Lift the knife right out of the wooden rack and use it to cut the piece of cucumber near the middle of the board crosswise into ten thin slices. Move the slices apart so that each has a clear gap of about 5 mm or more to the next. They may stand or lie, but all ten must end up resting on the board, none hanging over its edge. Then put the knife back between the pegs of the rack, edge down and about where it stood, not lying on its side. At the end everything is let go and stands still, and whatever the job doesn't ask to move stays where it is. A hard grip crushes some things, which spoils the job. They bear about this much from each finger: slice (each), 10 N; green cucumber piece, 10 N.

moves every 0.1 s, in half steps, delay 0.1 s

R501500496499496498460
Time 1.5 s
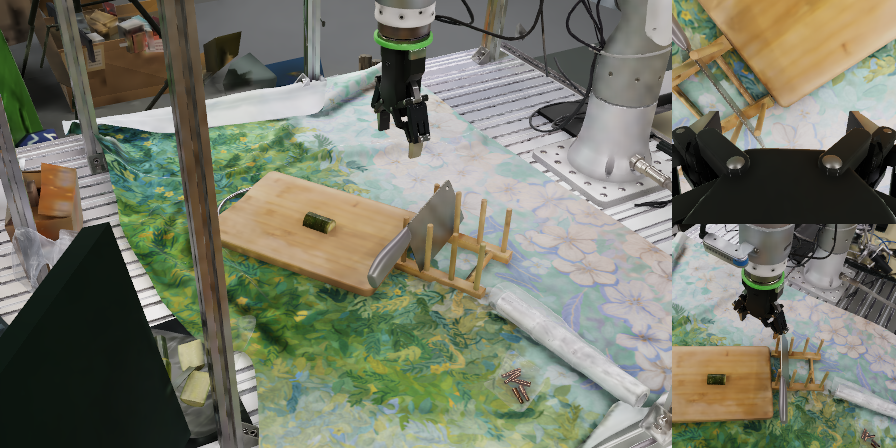C536 R524672534501600500543500410094e620521587

R502502494497494497460
R499504487491488493460
R500506484487480488460
R498506479483476485473
R494506476479474484479
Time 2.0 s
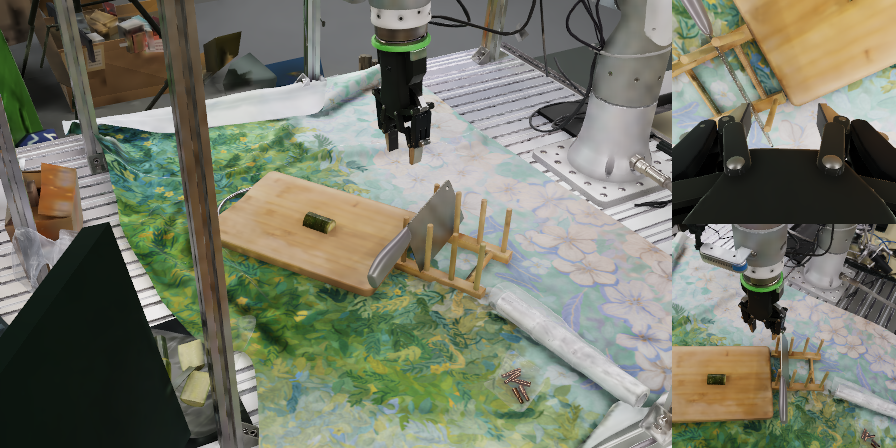C536 R527673529510599491558487419037e616522585

R493508471480472482495
R493512473480472482500
R493522467480472482500
R496530468482474483500
R504542470485480486500
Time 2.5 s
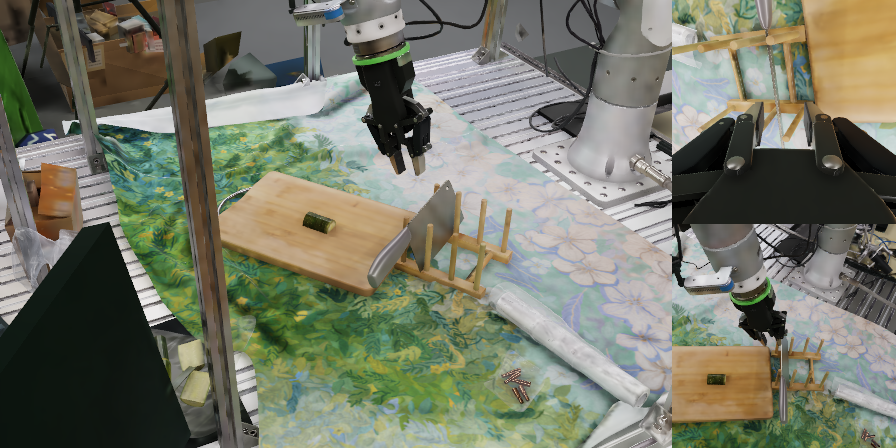C536 R529676522528594480573466441032e605525580

R510550472491486489500
R513542483496492493500
R513530489
R505514495
R502506499
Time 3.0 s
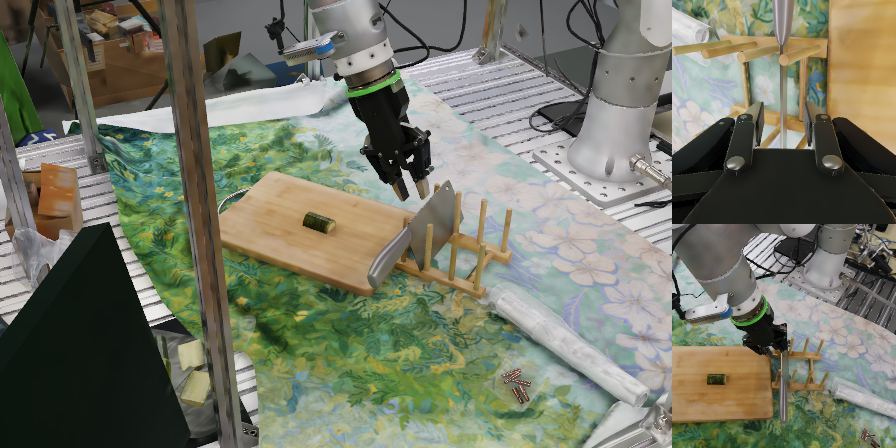C536 R531684517536591477575458450032e595530576

R504504501
R502504501
hold
hold
hold
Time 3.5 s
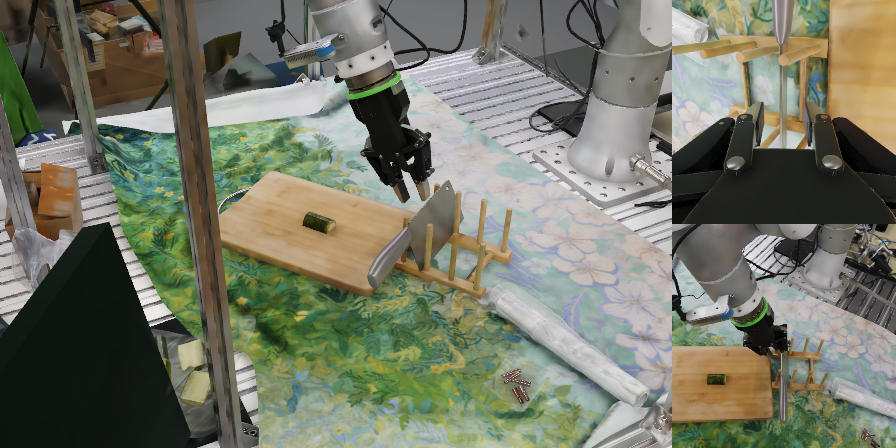C536 R531685517536590477576457450032e594530576

hold
R505508497
R508516494501500502500
R517532490
R526540488
R528544489502500501500
R525544490
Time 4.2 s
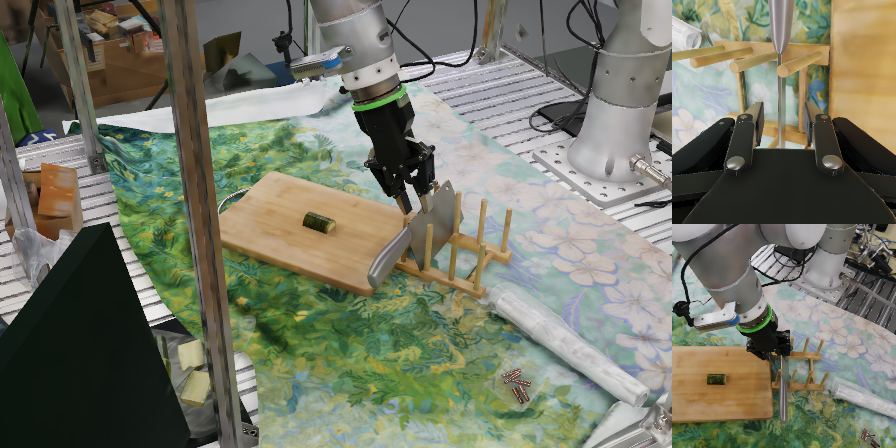C536 R533692515533591477576460449032e594531574

R524534494
R518524497
R509512498501498498468
R502504499500500500468
R501500498500500500469
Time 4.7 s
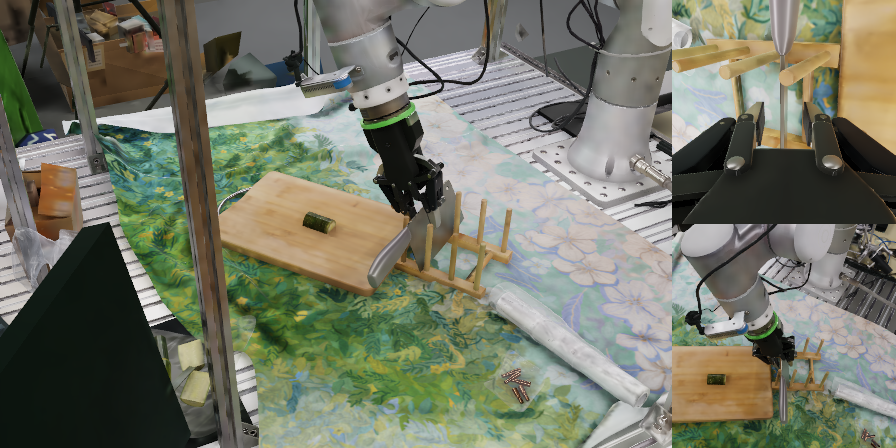C536 R536697514534591478576459450013e592532573

R501498498500500500486
R501498498500500500495
R500498500500500500495
R500486500506500508495
R498474501512500518495
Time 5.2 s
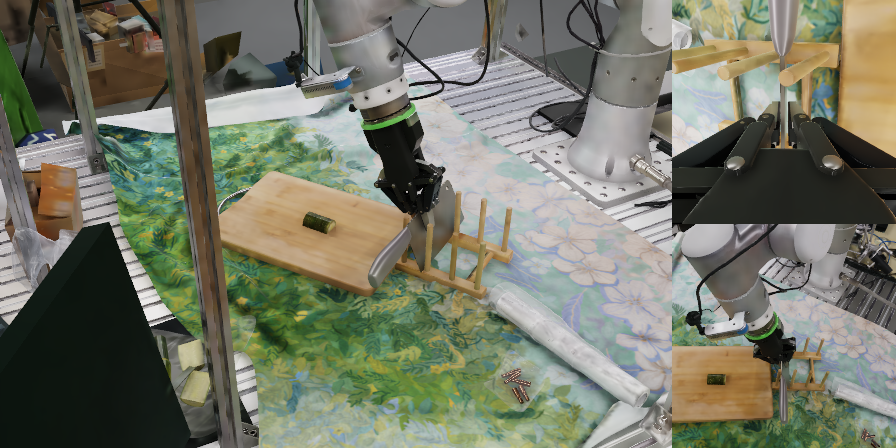C536 R536697515533592479576461448005e596530573

R501448498517498529495
R505430495521498537495
R515408490520494534495
R522398487515488527495
R501390496509486521495
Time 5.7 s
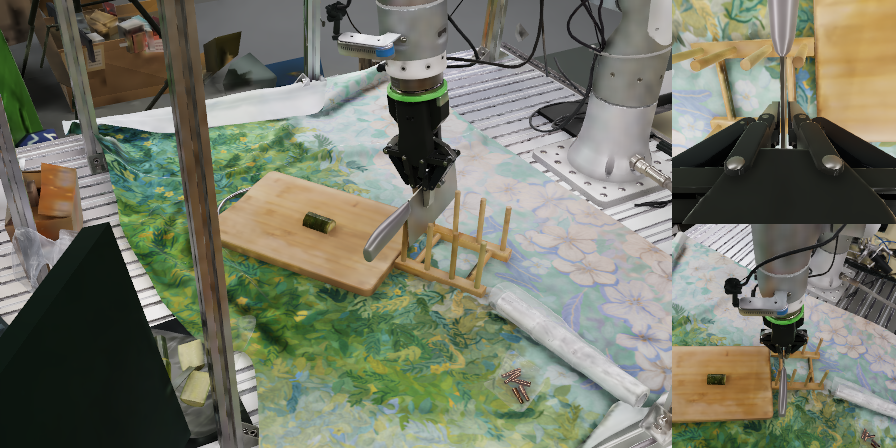C536 R535683515510599496582490443005e611524578

R479386500506488516495
R433426523501494511495
R395466534498498508495
R388524554499506504495
R397562559
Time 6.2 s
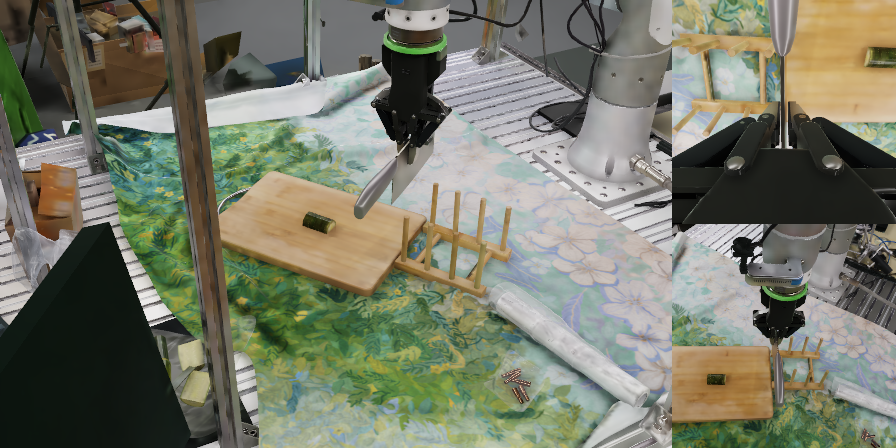C536 R521668521499600500587501451005e616522582

R417584554
R426590550
R439578539
R451564534
R465542522
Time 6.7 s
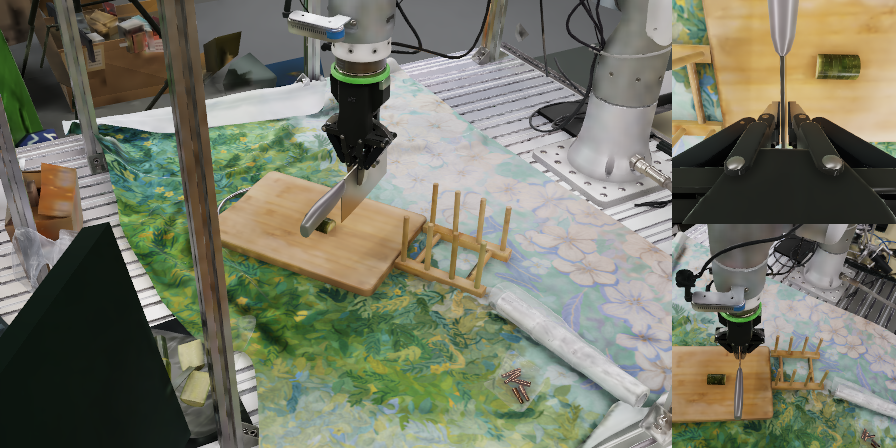C536 R506686530500600500586500450005e603527574

R473526513
R482510505
R489500501
R492496500
R492496500
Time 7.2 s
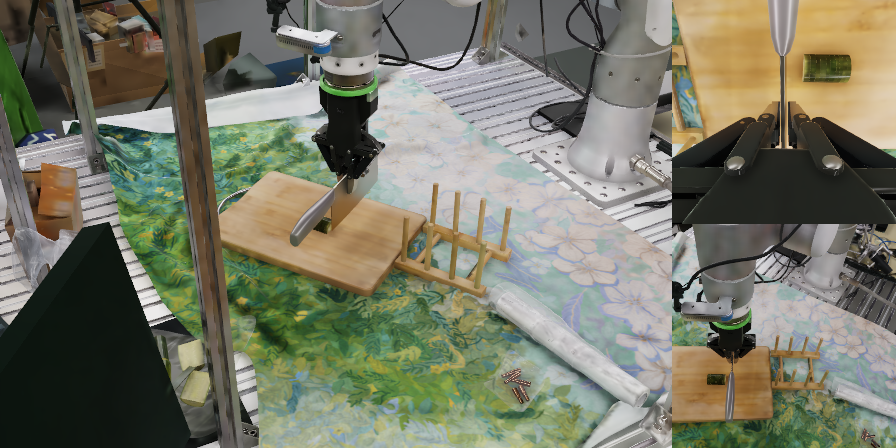C536 R503689532500600501586500449005e598529572

R492496500
R492496500
R494498500
R496498499
hold
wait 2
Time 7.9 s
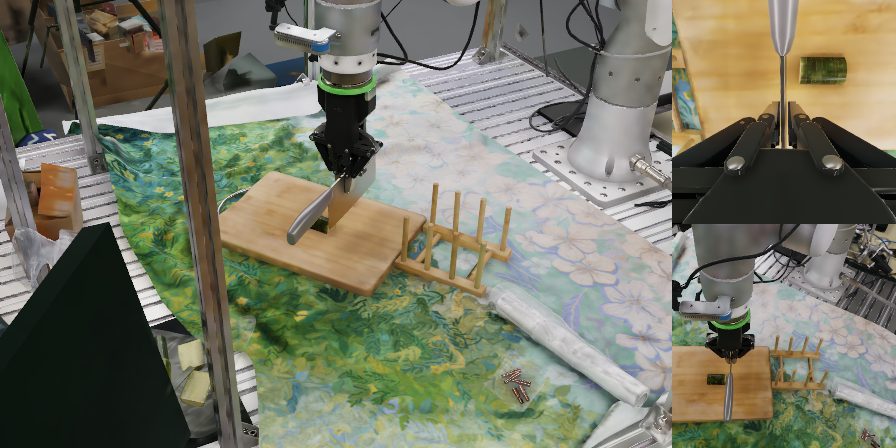C536 R502689532500600500586500449005e598529571

hold
R497508503
R496516507501500498495
R495526511502502499495
R492532512
R498530508
R503526505
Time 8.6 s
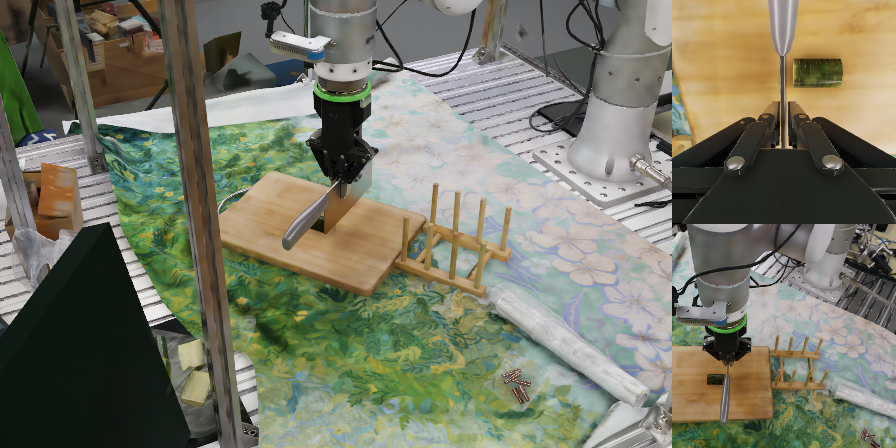C536 R500694533500600501585501448005e595531570

R505518504
R505514504
R503508503
R503506503
R504504501
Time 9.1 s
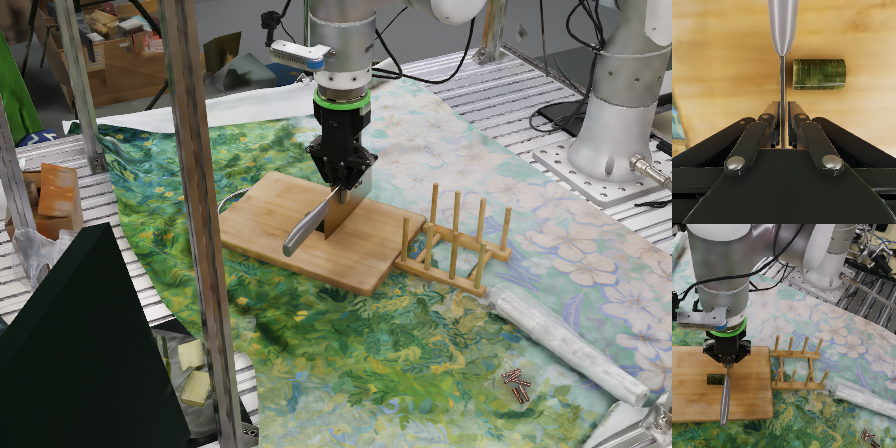C536 R500696533500600501585501448005e594531569

R504504501
R504504501
R504504501
R504504501
R504504501
R501496504
R498488506
R484490512
R465490515
R445494526
R436498536
